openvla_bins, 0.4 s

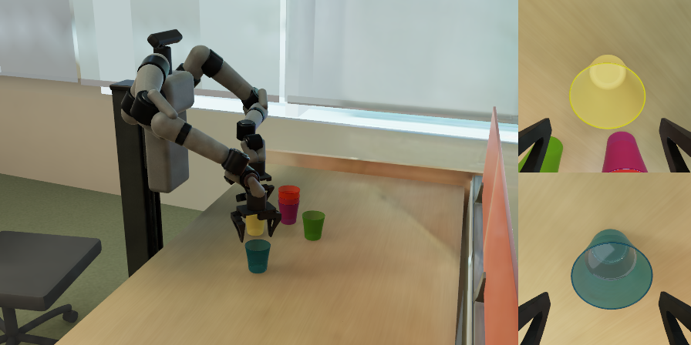R -9 186 1669, -1 94 33, 91 -13 39, 89. L -9 89 1905, -1 95 33, -44 -30 85, 89. Camera 863, 0 -94 -34

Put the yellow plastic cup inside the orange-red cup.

128 132 130 128 128 128 254 130 131 130 127 127 128 255
